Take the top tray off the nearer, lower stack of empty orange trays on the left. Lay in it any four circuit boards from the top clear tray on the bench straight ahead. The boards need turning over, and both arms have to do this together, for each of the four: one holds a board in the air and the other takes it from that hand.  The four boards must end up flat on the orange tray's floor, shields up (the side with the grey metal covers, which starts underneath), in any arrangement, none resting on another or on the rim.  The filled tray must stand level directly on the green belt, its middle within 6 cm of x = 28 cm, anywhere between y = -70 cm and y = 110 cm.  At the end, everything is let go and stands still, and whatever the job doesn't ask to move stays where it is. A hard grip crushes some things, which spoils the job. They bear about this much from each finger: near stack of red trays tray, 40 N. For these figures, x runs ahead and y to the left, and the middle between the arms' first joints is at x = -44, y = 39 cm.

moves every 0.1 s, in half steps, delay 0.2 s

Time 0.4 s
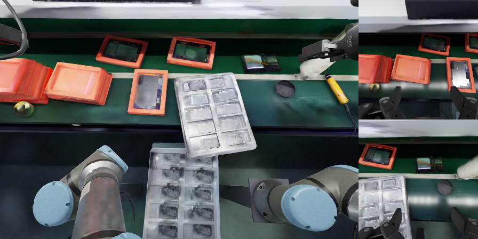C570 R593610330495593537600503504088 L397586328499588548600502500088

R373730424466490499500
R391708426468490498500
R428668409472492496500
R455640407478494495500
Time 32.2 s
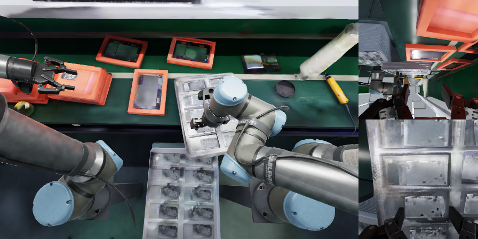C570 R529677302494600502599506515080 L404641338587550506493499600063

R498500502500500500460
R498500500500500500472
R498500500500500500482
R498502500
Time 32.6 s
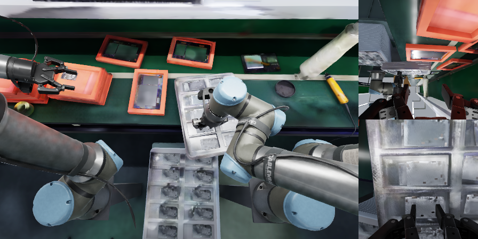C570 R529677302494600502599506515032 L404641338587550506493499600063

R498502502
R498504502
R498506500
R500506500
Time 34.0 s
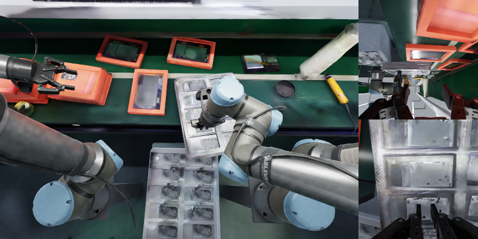C570 R527677302494600502599506515021 L404641338587550506493499600063

R494500499
hold
R498502498
R496502499
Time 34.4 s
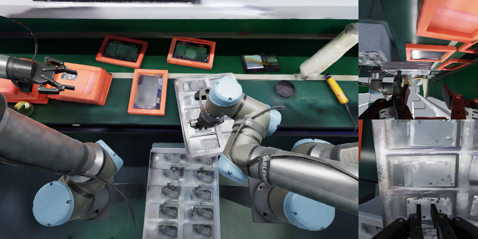C570 R526677302494600502599506515021 L404641338587550506493499600063

R496502499
R496500499
R498500498
R496500497
hold
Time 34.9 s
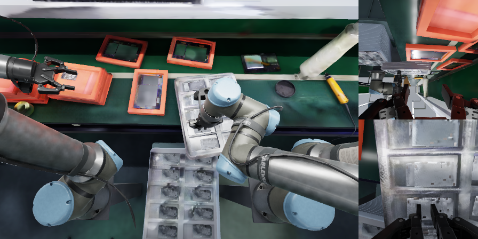C570 R525677302494600502599506515021 L404641338587550506493499600063

hold
R500498500
hold
R500496500
R500496500500500500540
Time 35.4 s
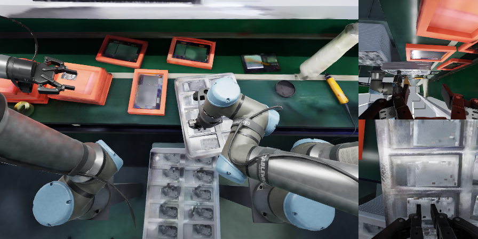C570 R525677302494600502599506515021 L404641338587550506493499600063

R500496500500500500540
R500496500500500500540
R498496500500500500540
R500498500500500500534
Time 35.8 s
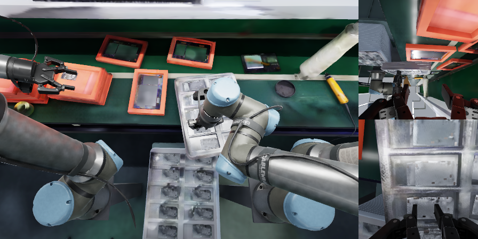C570 R525677302494600502599505515041 L404641338587550506493499600063

R500500500500500500522
R500500500500500500510
hold
hold
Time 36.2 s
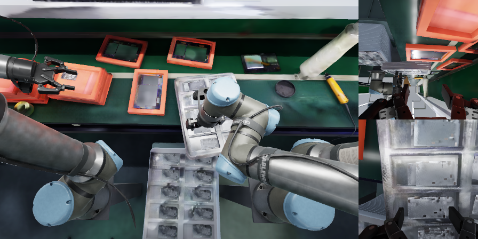C570 R525677302494600502599506515081 L404641338587550506493499600063

hold
R502506500
R504510501
R504516501
R504518501
R502516500
R502512500
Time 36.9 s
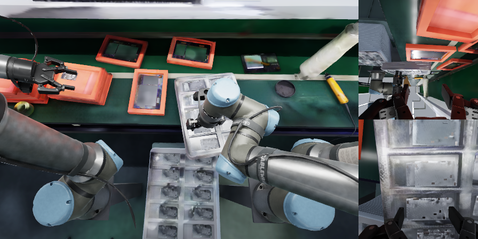C570 R525678302494600502599506515081 L404641338587550506493499600063

R500508500
R502506500
R500502500500500500487
R502500500500500500487
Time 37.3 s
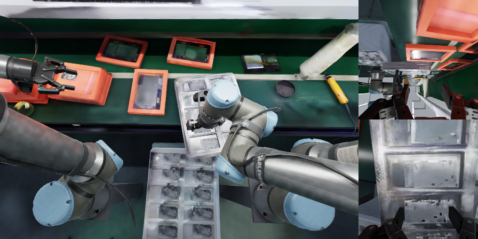C570 R525680302494600502599505515081 L404641338587550506493499600063

R500500500500500500488
R502500500500500500494
R502494500500500500494
R502488500500500500494
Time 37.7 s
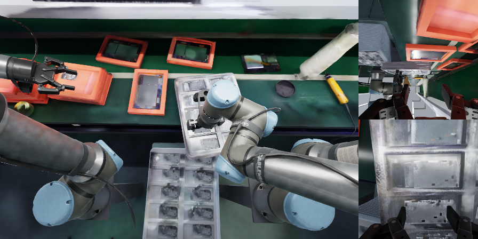C570 R525680302494600502599506515074 L404641338587550506493499600063

R500478500
R496470501
R496466501
R496464501
R496470501
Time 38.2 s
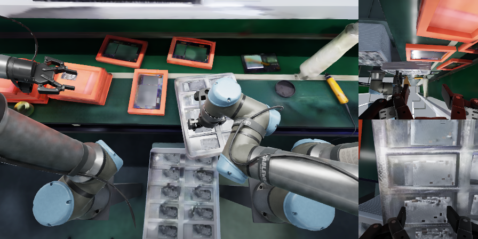C570 R526677302494600502599505515074 L404641338587550506493499600063

R496476501
R498488502
R498492502
R498496502
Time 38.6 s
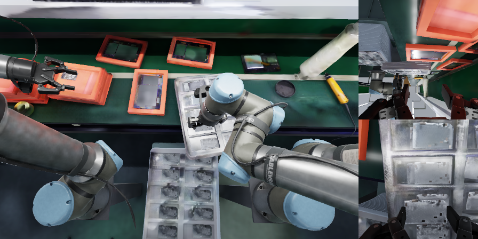C570 R526672302494600502599505515074 L404641338587550506493499600063

R498496500
R496496501
R496498501
hold
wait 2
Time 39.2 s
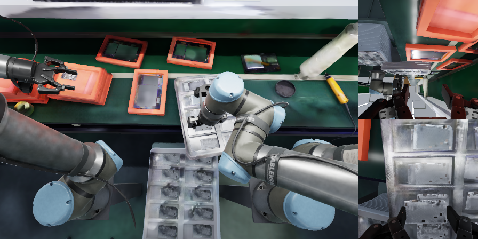C570 R525672302494600502599506515074 L404641338587550506493499600063

hold
R485496504500500502490
R447486515499504510490
R390472533499508524490
R333458551499510536490
R291448568498512546490
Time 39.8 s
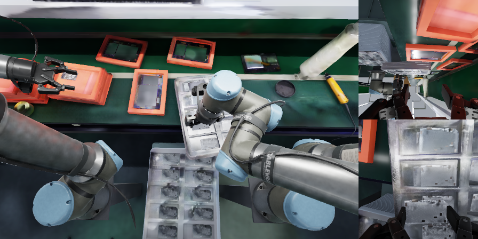C570 R520670304490600502599509514074 L404641338587550506493499600063

R259438577494512554490
R244436583494512560490
R242434585493508562490
R252438582493504562490
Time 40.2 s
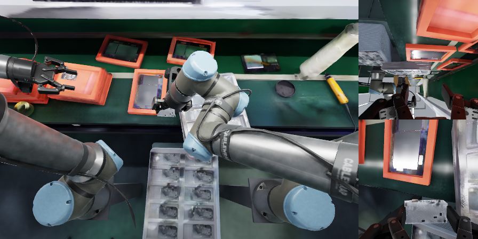C570 R487662314466594502594534508074 L404641338587550506493499600063

R273442577493500562490
R301454567494498560490
R333466553494496554490
R367476540496494546490
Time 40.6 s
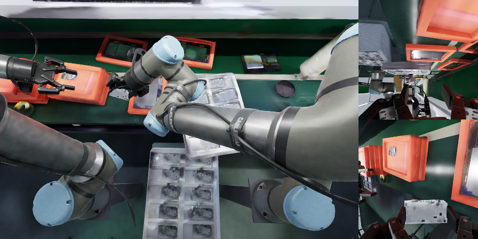C570 R437649330429570500570571503074 L404641338587550506493499600063

R401486529497492538490
R432494521498494528490
R462500511499496518490
R485500504499498508490
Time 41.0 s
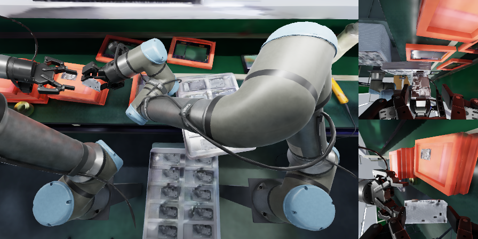C570 R414645337412548495548588503074 L404641338587550506493499600063

hold
hold
hold
hold
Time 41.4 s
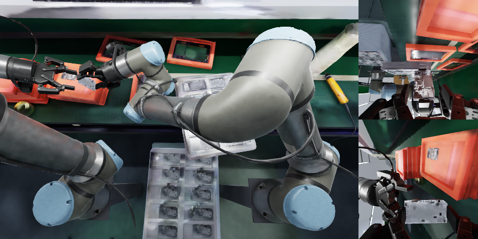C570 R410644338410542493542591503074 L404641338587550506493499600063

L516510502
L546528504498498500500
L560536504
L542522502
L514506502
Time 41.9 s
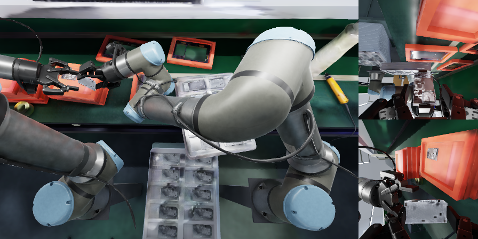C570 R410645338410543493542590503074 L408644338587549506493500600063

hold
hold
hold
L500498500502500500474
L500498500502500500474
